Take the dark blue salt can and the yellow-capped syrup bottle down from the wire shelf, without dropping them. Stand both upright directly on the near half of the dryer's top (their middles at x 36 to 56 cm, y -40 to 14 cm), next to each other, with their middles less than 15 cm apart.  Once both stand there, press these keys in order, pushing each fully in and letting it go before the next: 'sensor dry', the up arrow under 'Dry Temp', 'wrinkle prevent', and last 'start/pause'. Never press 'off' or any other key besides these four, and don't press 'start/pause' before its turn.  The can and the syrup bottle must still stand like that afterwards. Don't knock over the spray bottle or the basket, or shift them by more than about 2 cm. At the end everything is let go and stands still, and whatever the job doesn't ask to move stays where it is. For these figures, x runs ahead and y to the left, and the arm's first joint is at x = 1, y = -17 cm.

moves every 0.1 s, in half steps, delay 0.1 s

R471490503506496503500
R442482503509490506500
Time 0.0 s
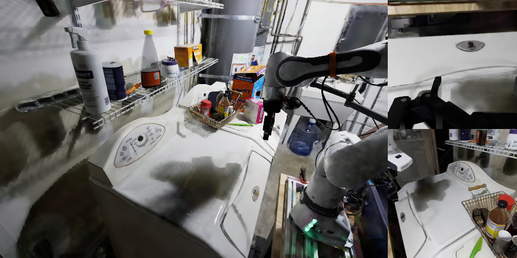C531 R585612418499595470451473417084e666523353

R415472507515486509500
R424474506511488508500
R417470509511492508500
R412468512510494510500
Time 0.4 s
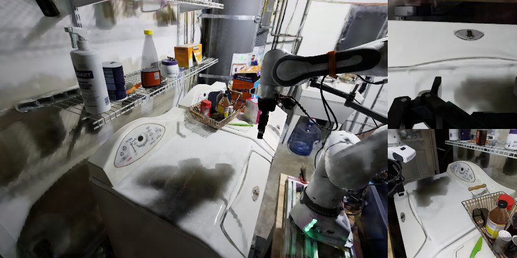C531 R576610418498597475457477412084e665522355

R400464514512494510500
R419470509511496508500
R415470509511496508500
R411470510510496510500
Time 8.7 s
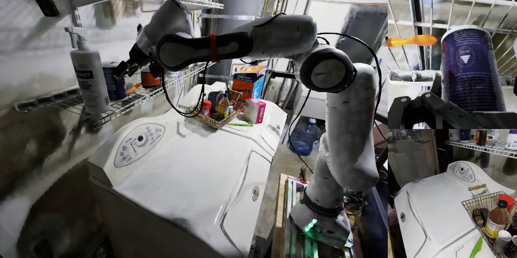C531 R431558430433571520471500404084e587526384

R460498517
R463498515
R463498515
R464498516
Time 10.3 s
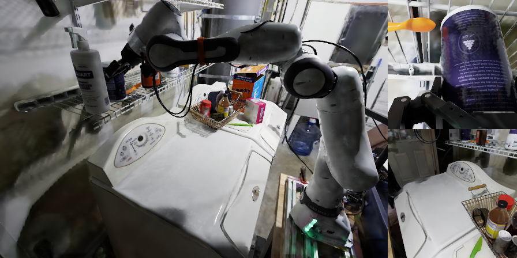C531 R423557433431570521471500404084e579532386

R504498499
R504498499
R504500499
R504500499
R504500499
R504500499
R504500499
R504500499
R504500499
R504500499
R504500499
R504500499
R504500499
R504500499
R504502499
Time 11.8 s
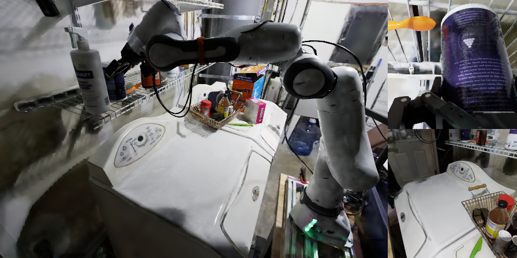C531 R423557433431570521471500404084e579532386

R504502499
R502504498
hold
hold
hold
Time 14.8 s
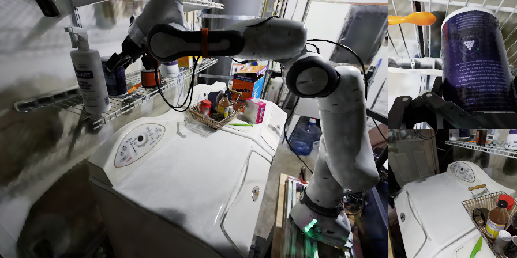C531 R425551432433571521471500404082e580531385

R495492503
R495502503
R496504501
R496504501
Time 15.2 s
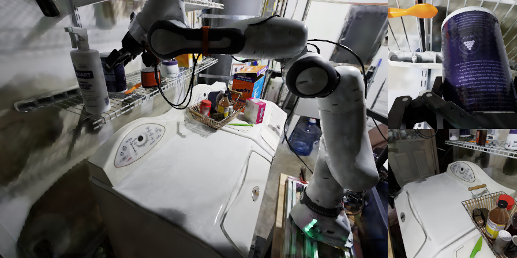C531 R425549433432570521471500404082e580531386

R496504499
R496502499
R496500499
hold
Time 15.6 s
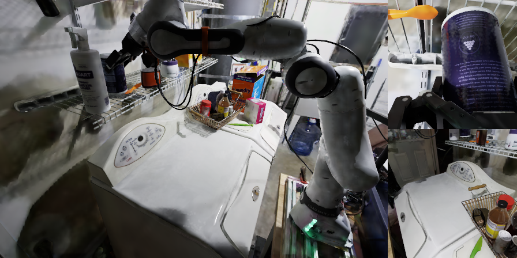C531 R425550433432570521471500404082e580531386

hold
hold
R526498491
R556496482
R584496473
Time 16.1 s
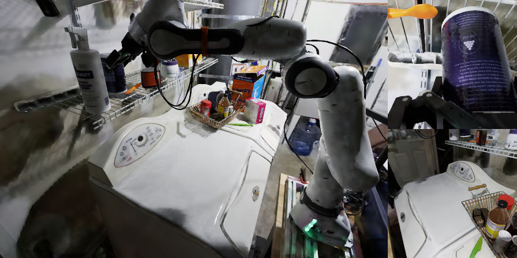C531 R425549433432570521471500404082e581530386

R589496472
R606498465
R617502463
R625506460
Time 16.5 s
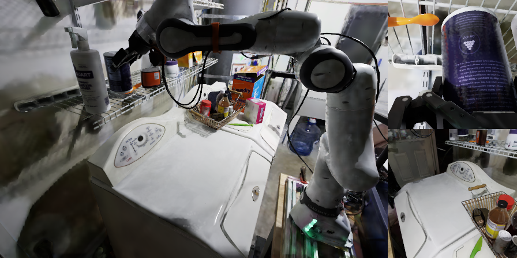C531 R433547430431570521471500404082e588525383

R610510466
R614512464
R618512465
R625512462
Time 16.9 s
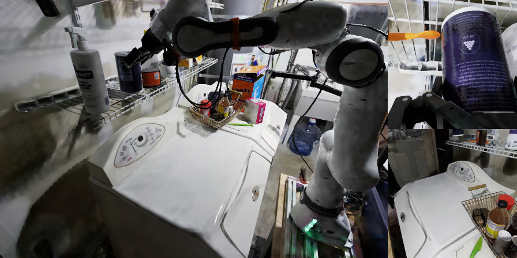C531 R444546426432570521471500404082e600518379

R610512468
R609524461
R608536455500498502490
R609546449
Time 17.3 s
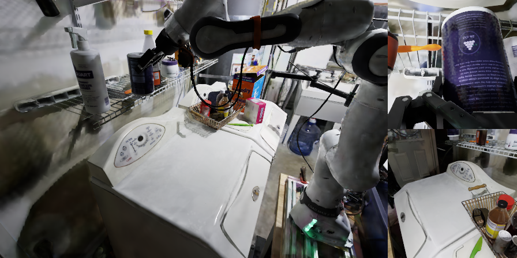C531 R456546422432570520471500404082e612514376

R594542456
R580554452502496502490
R569566448502494502490
R564580441500492502490
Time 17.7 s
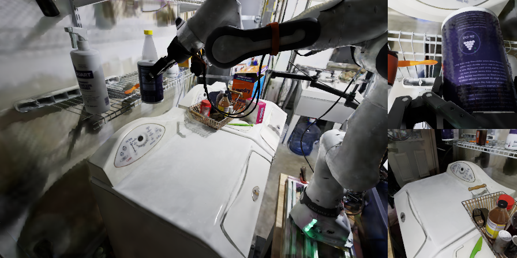C531 R465552417432571519473500404082e621513372

R554568449499494504490
R550570448499494504490
R548572448501494504490
R549578444501494504490
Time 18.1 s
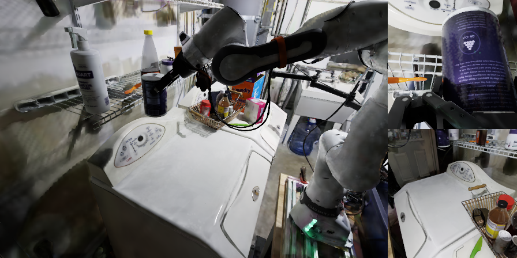C531 R469562410431571516476500403082e625512371

R546566452501494504490
R546568450499494504490
R546568450499494504490
R547576444499492504490
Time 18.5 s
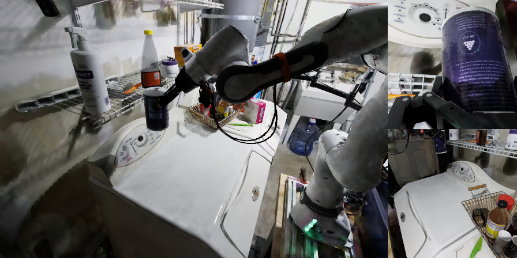C531 R471572403431571514480500402082e627512370

R544562451501494504490
R546564450502494502490
R544566449501492504490
R545574445499492504490
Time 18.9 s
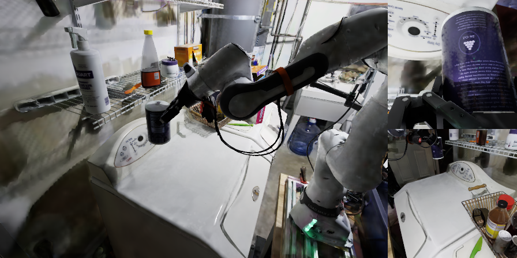C531 R473583397430571512483500401082e627512370

R541562455499494504490
R541566455499494504490
R537568454501492504490
R538578448501492504490
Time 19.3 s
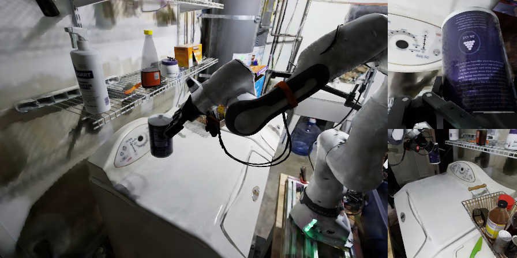C531 R476592390430571509487500401082e626512370

R535566456500492502490
R535570456500492502490
R533570455499492504490
R535578454499492504490
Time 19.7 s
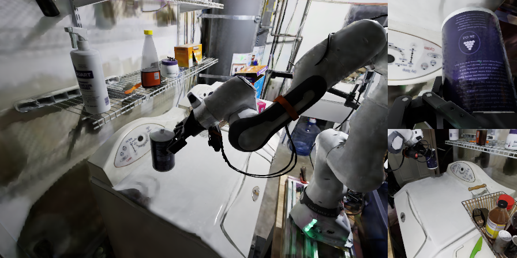C531 R478603383430571506492500400082e623512370

R533564465499494504490
R532570469501496504490
R529574475501496504490
R528570479
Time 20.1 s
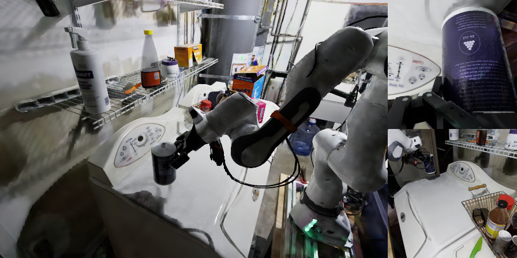C531 R480613378429571503495500400082e617513371

R526572480
R523564484
R523556488499498504490
R523546488
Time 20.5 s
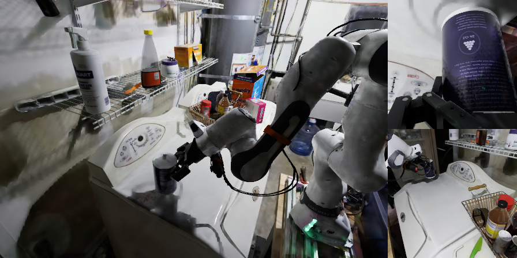C531 R481624376430571503496501400082e609515371

R522536490
R522520490
R522514490495498505490
R522510490495498505490
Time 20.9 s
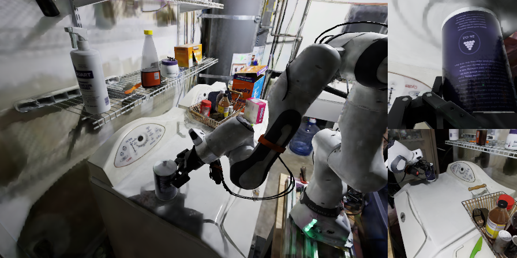C531 R481631376430571503497501400082e602517371

R522508492
R523510494
R523512494
R523512494
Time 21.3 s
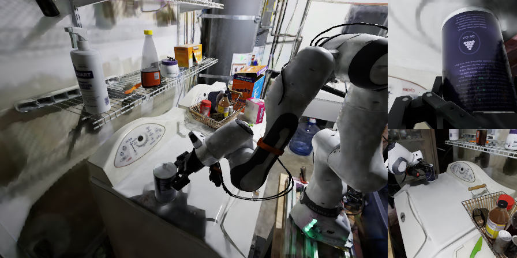C531 R481634375429571503497501400082e600518371

R523506494
R523502494
R525502495
R525502495
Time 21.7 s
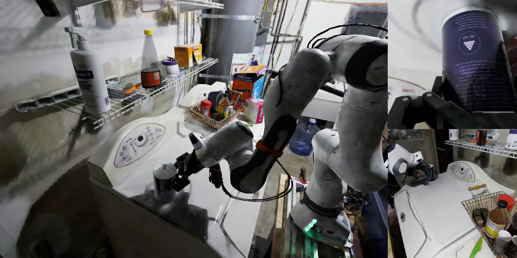C531 R481634375429570503497501400082e599518371

R525502495
R523502494
R521502496
R517502497
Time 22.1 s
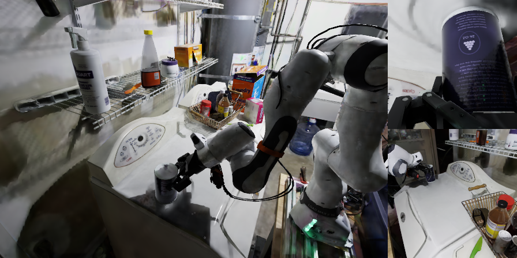C531 R482634375428569502497500400082e599518371

R515502497
R513502498
R511502498
R506502499
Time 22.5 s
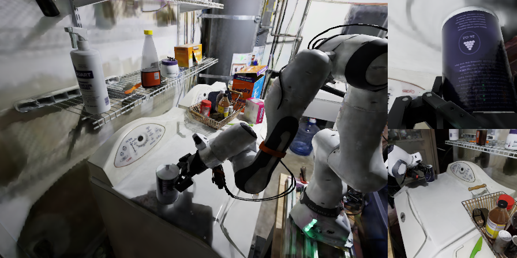C531 R483634374427569501497499400082e599518371

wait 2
R498506500
R498512500
R498512500
R498512500
R498512500
R498512500
R498512500
R498512500
R498512500
R498512500
R498512500500500498514
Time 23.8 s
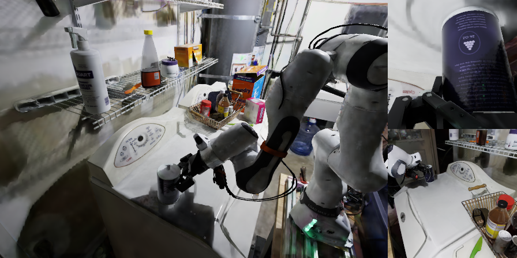C531 R484635374427569501497499400082e600518371

R498512500
R498512500
R496506499
R492494500
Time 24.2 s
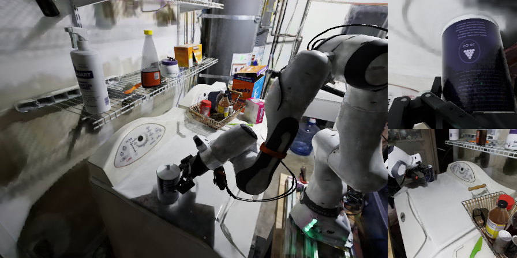C531 R485637374429570501497499400084e599518371

R490482500
R488480500
R492482500
R496488499
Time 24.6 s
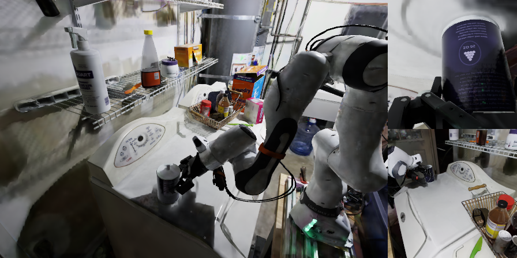C531 R484637374429570501497499400084e598519371

R500492500
R510492500
R520490500
R531490500
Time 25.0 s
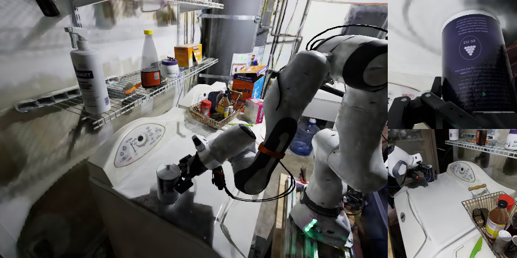C531 R483636374428570501497499400084e598518371

R541490498
R557480499
R572468497
R565430500
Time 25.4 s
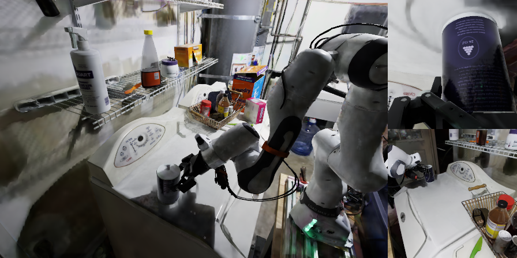C531 R486635374428569501497499400084e602517371

R557394502
R540366514503504496500
R530348524503506496500
R523346541503508496500
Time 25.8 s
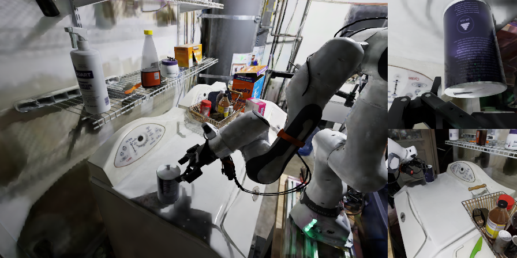C531 R490620375427568502496498400084e618513371

R516352558503510496500
R503364580503512494500
R493376592503516493500
R485386601501516492500
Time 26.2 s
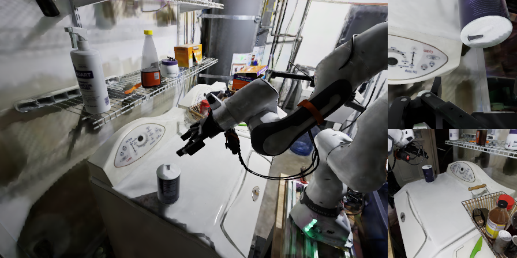C531 R491597382427568506490498401084e638513369

R478394606501518492500
R473398609501518492500
R471400611501518492500
R469400612501518492500
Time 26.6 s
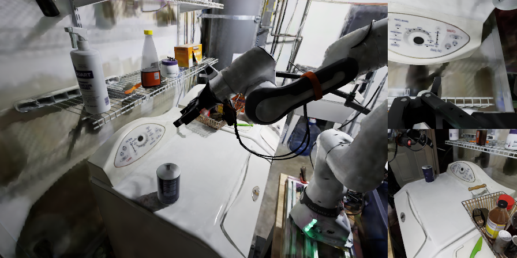C531 R488579397428569513481498402084e643513367

R466400614501518492500
R464404617501518492500
R459406621501518492500
R456408624501518492500
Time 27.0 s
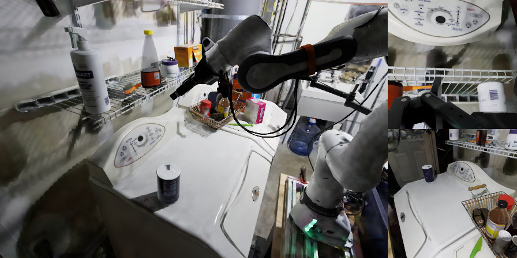C531 R485561412430569519472498404084e641513367

R454408624500518492500
R452408625500518490500
R452406625500518490500
R450406627500518492500
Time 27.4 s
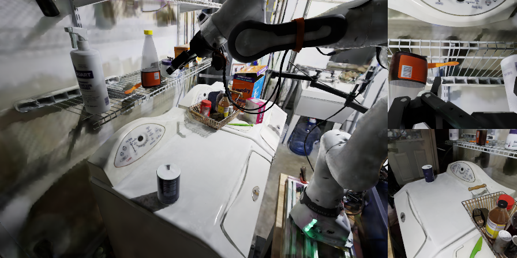C531 R481544427432569524465498406084e634512369

R450406627500518492500
R449406629500518492500
R449406631500518492500
R447404630500518492500
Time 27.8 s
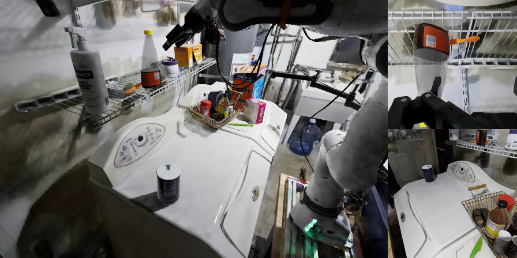C531 R477527442434570528459498409084e623513374

R445404630500518492500
R446424612500514492500
R450442594499512494500
R455470569499508496500
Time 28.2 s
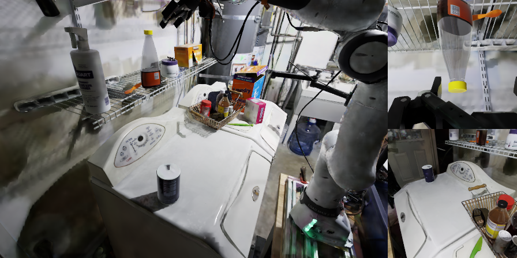C531 R474511457438571533452499412084e609516381

R462488550499506496500
R471500535
R479506527
R486510522
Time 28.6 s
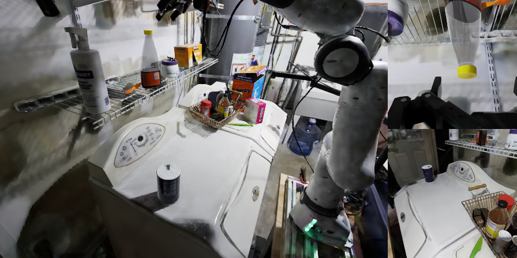C531 R470507462439571535451500413084e600519386

R490514521
R492518519
R492518519
R491516515
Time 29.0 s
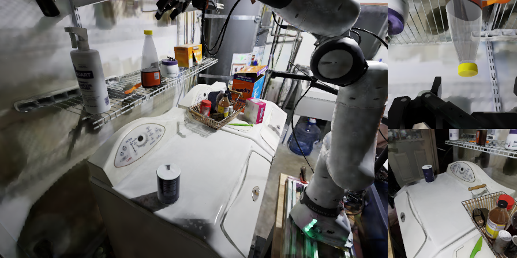C531 R469507463439571535450501413084e598520387

R492512511
R495506505
hold
R503496496
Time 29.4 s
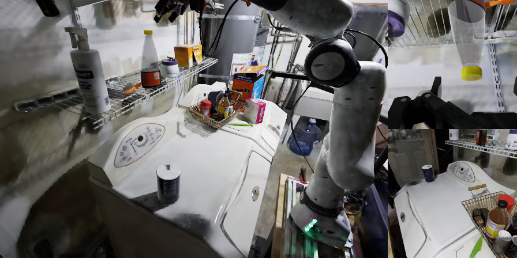C531 R468509465440572535449500414084e596522389

R505496497
R505498497
R502502498
R502502498
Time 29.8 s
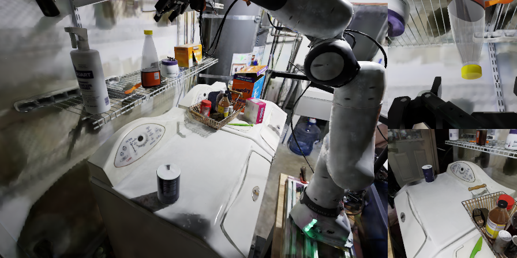C531 R468508465440572535449500414084e596522389

R502502498
R502502498
R502502498
R502502498
R502502498
R502502498
R502502498
R502502498
R502502498
R502502498
R502502498
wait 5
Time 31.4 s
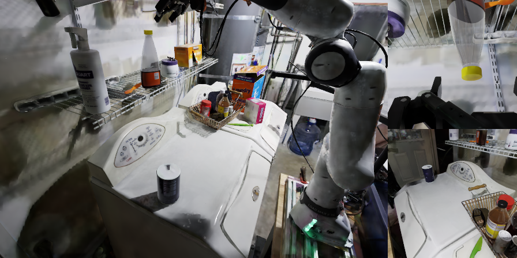C531 R468509465441572535449500414084e596522388

hold
hold
R482524507
R467548514
R458558517
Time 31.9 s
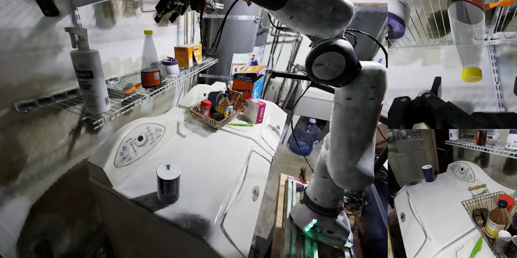C531 R468510465441573535449500414084e596522388

R445562522501498504490
R441558523501498504490
R441550523503498505494
R454532520
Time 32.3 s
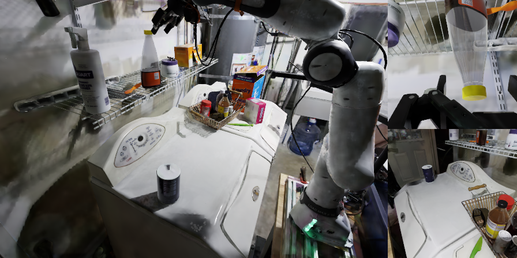C531 R463520468441574534449499414074e595522389

R456520518503498505495
R460512517503498505494
R460506519
R462500517506498503500
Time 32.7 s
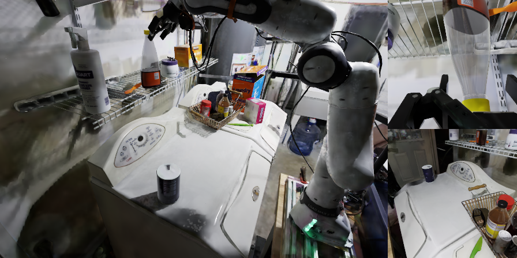C531 R460525469441574533449499414069e592524390

R461496521505498505494
R461494521505500505494
R461496523505500505500
R461496525506500503500
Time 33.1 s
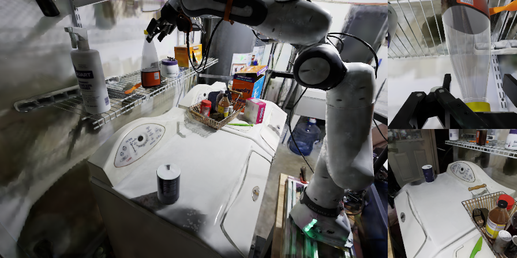C531 R457526470441574533450499414063e590526391

R461496525506500503500
R465496524
R472496521
R478494518
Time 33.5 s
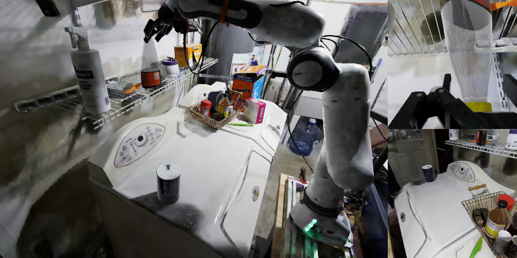C531 R454527471441573534450499414063e587528393

R481492515
R485492514
R485492514
R488492512
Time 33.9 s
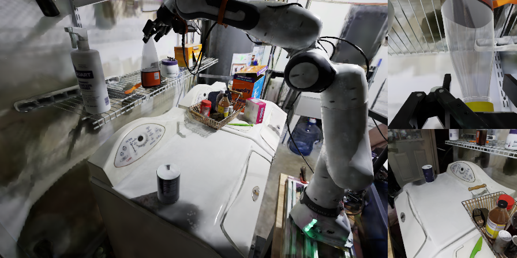C531 R453528472441573534450500414063e586529393

R490486508
R495480503
R498480498
R503486496
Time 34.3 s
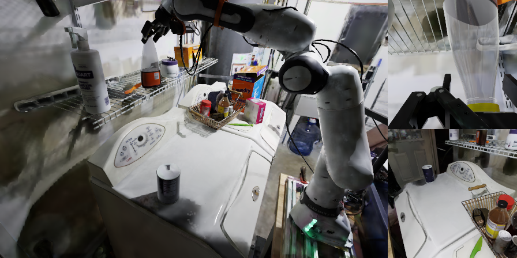C531 R451528474441573535449500414063e583531395

R503492496
hold
R502504498
R500504498
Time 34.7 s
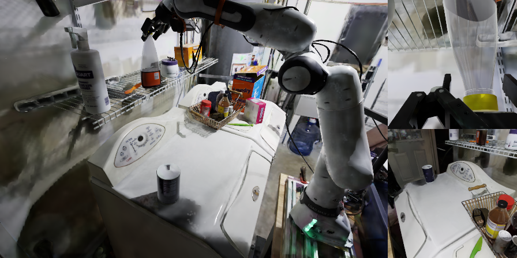C531 R452526473440572535449500414063e583531395

R500504498
R502504498
R502504498
R502504498
R502504498
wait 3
R502498498
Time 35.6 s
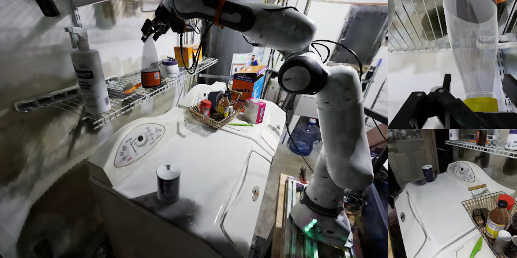C531 R452527473441572535450500414063e583531395

R502496498
R502496498
R502496498500500502460
R500498498500500502460
R500498500500500502460
